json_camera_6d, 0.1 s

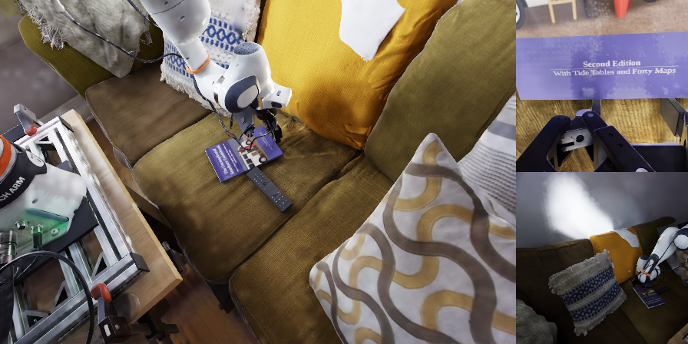R 57 -134 914, 25 52 82, -39 -72 57, 59. Camera 893, -13 -47 -87
{"arm": {"position": [0.057, -0.134, 0.914], "rotation": [-0.888, 0.459, -0.021, -0.386, -0.722, 0.574], "gripper": 0.059}}

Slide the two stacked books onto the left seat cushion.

{"arm": {"position": [0.039, -0.137, 0.919], "rotation": [-0.867, 0.494, -0.067, -0.450, -0.718, 0.531], "gripper": 0.060}}
